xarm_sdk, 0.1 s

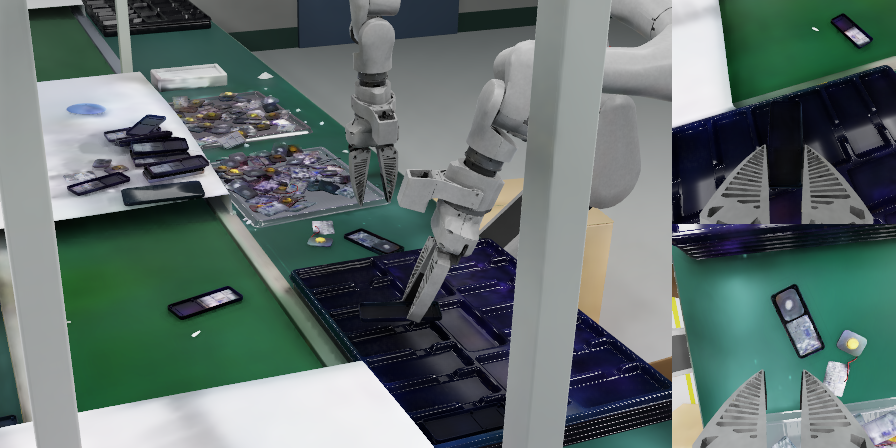R 380 -22 72, -4 -4 -100, 99 -10 -4, 49. L 518 460 97, 35 -11 -93, -31 -95 0, 49. Camera 1126 1698 837, -33 -85 -40, -93 36 0
right.set_servo_cartesian([379.9, -21.8, 71.7, -177.9, 2.3, 84.5])
right.set_gripper_position(349)
left.set_servo_cartesian([517.8, 460.0, 96.6, -180.0, -21.7, -18.1])
left.set_gripper_position(347)

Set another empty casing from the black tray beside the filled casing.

right.set_servo_cartesian([379.1, -43.3, 75.7, -179.0, 2.2, 78.6])
right.set_gripper_position(352)
left.set_servo_cartesian([518.9, 423.2, 98.4, -179.9, -21.7, -23.0])
left.set_gripper_position(275)
